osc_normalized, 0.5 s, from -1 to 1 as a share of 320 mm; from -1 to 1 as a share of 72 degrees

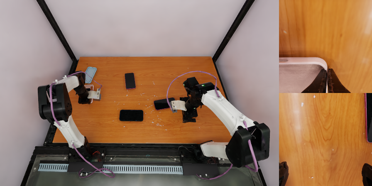R 204 -227 120, -1 13 -99, 100 -1 -1, 87. L 325 361 21, -2 0 -100, -99 -13 2, 1. Camera -115 2 857, 52 2 -85, 1 -100 -2

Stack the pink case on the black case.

[0.000, 0.000, 0.000, 0.000, 0.000, 0.000, -1.00, -0.046, -0.211, 0.098, 0.001, -0.002, 0.249, 1.00]
